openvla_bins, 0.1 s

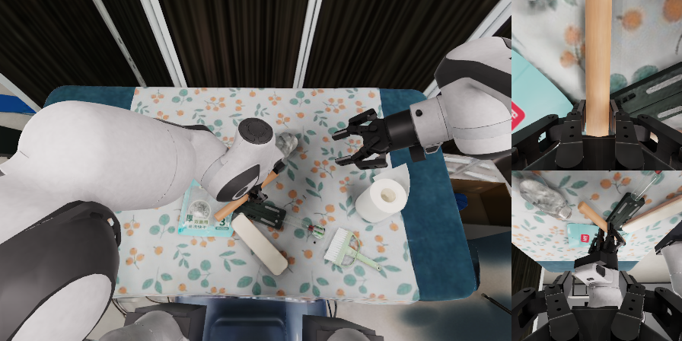R 197 -52 644, -81 24 54, 0 92 -40, 55. L -24 68 829, -7 44 89, 66 70 -29, 25. Camera 831, 0 -39 -92

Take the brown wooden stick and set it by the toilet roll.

128 128 128 128 128 128 167 131 121 117 132 136 133 1
